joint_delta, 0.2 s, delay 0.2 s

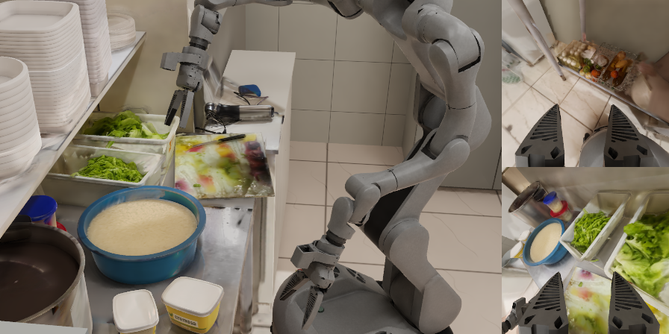R joints 0 -80 -49 -100 124 -56 -23, 590 -285 186, 46 36 -81, 8 -93 -37, 119. L joints 67 0 -1 -101 0 55 1, 436 241 -191, 48 2 -88, 2 -100 -1, 119. Base. Camera 1091 1435 1101, -34 -78 -52, -92 40 0

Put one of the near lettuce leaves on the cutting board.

R668506283480583628361499 L500500500500500500500499 B500500500
